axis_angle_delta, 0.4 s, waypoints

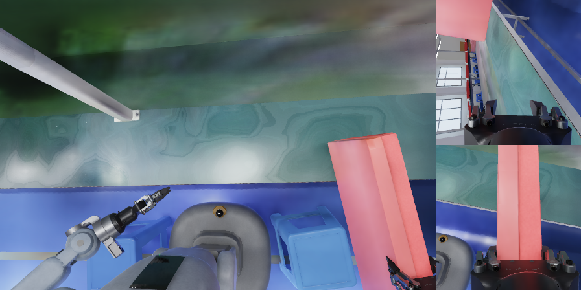R 141 -516 336, 34 3 -94, 22 -97 5, 60. L 263 91 100, 56 -76 -33, -20 26 -94, 57. Camera 298 -200 1008, 13 13 -98, 2 -99 -13

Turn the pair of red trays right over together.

right position: -2.2 0.2 -0.1; rotation: 0.71 0.02 -0.70 23.9; gripper: 1.7
left position: 0.0 0.0 0.0; rotation: -0.39 -0.67 -0.64 0.1; gripper: 5.7
